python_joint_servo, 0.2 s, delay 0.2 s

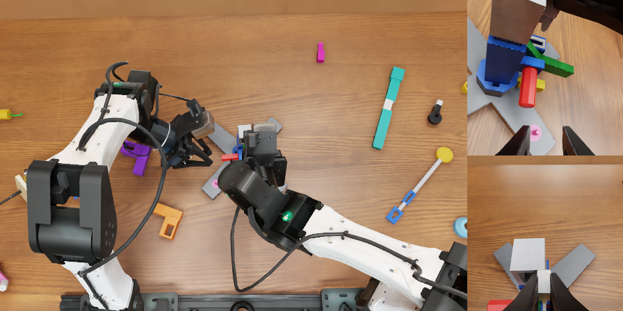R joints 54 84 47 -7 41 35, 309 -11 172, 86 8 -50, 7 -100 -4, 9. L joints -6 109 76 -66 51 72, 300 85 131, -19 -76 -62, -92 -9 39, 25. Camera 21 36 913, 34 -1 -94, -2 -100 0
right.servo_j([0.948, 1.467, 0.825, -0.126, 0.708, 0.619])
right.gripper.move(0.009)
left.servo_j([-0.105, 1.901, 1.329, -1.158, 0.887, 1.260])
left.gripper.move(0.025)

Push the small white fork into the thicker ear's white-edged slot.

right.servo_j([0.957, 1.510, 0.801, -0.101, 0.737, 0.627])
right.gripper.move(0.000)
left.gripper.move(0.024)
